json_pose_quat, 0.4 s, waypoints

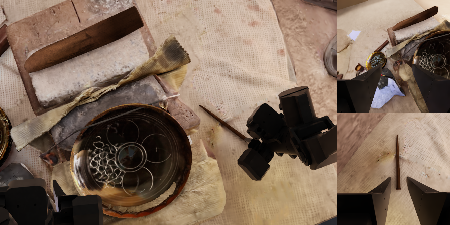R 293 -185 53, 44 31 -84, 50 -87 -6, 27. L 277 231 419, 76 -11 -65, -27 -95 -15, 56. Camera 93 97 1193, 27 -11 -96, -38 -92 0
{"right": {"position": [0.293, -0.185, 0.053], "rotation": [0.100, -0.929, -0.238, -0.265], "gripper": 0.027}, "left": {"position": [0.277, 0.231, 0.419], "rotation": [0.013, -0.894, 0.157, -0.420], "gripper": 0.056}}

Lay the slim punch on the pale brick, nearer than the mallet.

{"right": {"position": [0.292, -0.184, 0.010], "rotation": [0.109, -0.926, -0.240, -0.270], "gripper": 0.026}, "left": {"position": [0.278, 0.232, 0.419], "rotation": [0.013, -0.893, 0.157, -0.421]}}
